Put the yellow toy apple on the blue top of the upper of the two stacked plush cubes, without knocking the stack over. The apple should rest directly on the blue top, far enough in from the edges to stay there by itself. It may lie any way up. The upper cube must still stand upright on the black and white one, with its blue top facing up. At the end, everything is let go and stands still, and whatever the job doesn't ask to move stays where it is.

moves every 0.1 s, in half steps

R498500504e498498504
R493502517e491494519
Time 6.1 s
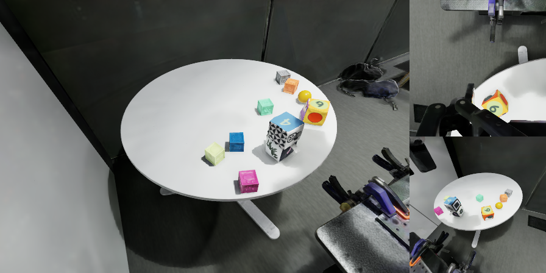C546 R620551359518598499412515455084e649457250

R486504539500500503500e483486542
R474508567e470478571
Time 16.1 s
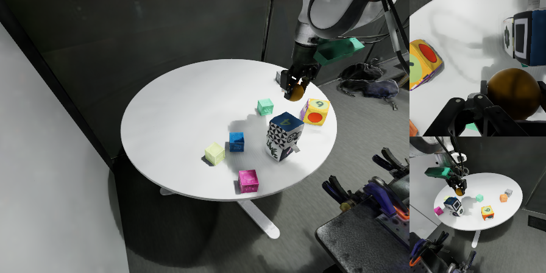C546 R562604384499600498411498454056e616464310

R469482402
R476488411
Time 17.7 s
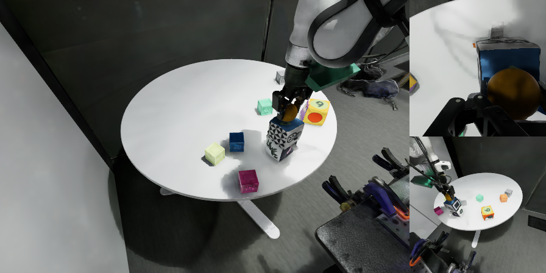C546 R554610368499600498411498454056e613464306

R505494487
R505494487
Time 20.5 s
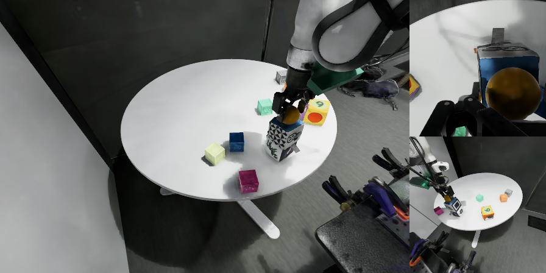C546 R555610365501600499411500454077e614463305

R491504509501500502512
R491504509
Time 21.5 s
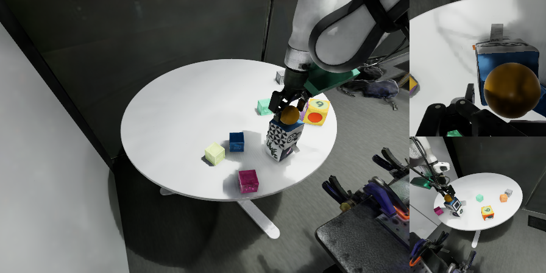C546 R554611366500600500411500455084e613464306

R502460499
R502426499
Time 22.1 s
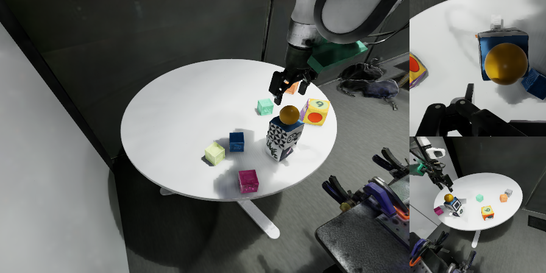C546 R553596370500600502411501455084e618459299

R510444473
R509474471493498500500
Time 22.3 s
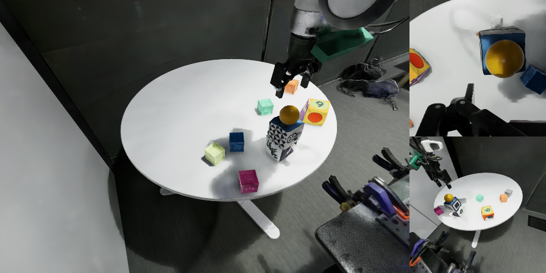C546 R553591370500600503411501455084e620458297

R507490473492498499500
R509496471492498499500
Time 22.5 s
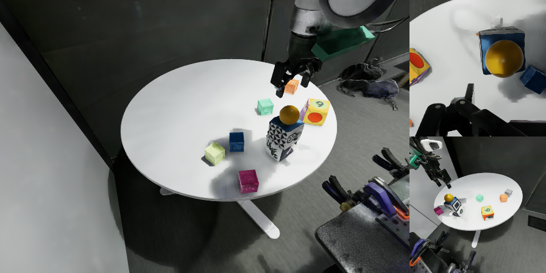C546 R553591369500600503411501455084e620458296

R507496473492498499500
R506494478
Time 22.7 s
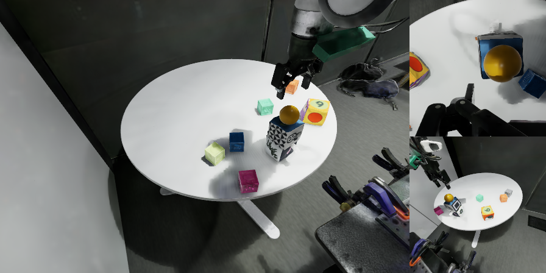C546 R553591368500600500411501454084e620458296

R507492485
R507492493
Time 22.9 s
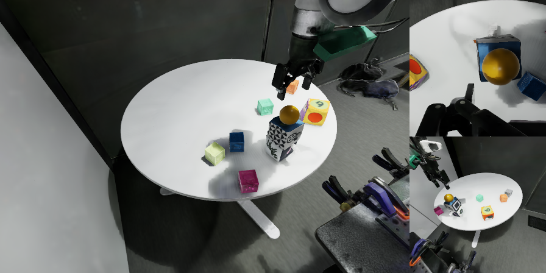C546 R554591367501600499411500454084e620458296

R505494497
R503496498
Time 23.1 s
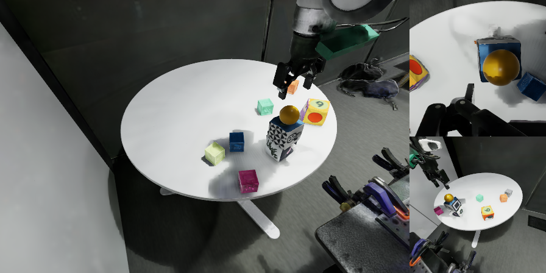C546 R554590366500600499411500454084e621457295

hold
hold
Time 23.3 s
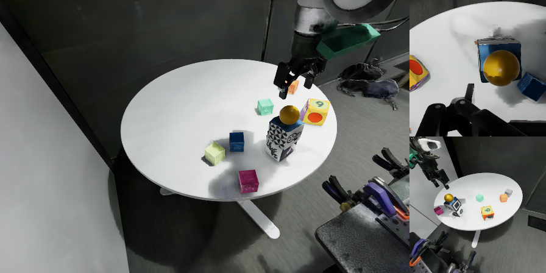C546 R554590366500600499411500454084e621457295

hold
hold
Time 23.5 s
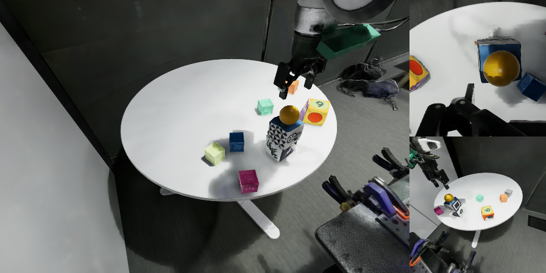C546 R554590366501600499411500454084e621457295

hold
hold
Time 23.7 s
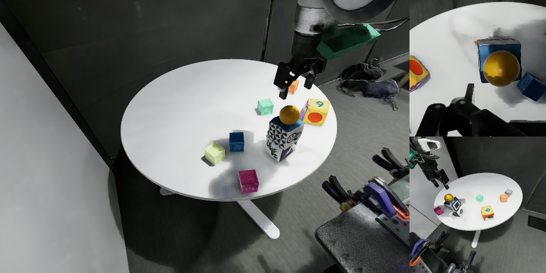C546 R554590366501600499411500454084e621457295

hold
hold
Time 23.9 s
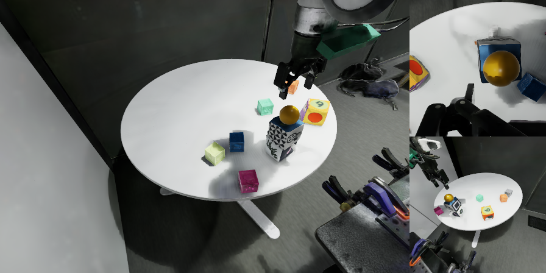C546 R554590366501600499411500454084e621457295

hold
hold
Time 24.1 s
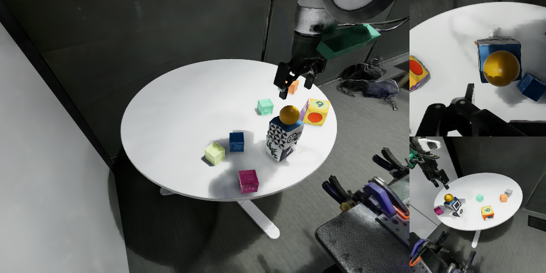C546 R554590366501600499411500454084e621457295

hold
hold
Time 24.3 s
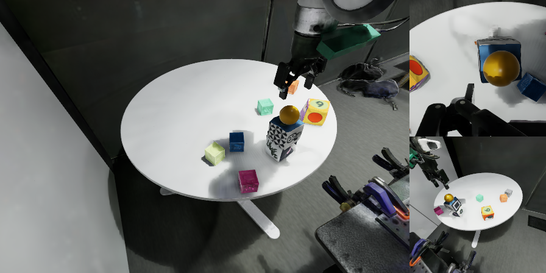C546 R554590366501600499411500454084e621457295

hold
hold
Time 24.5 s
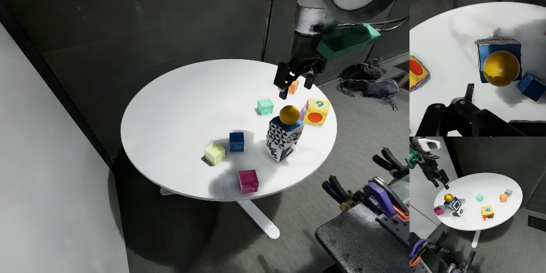C546 R554590366501600499411500454084e621457295

done
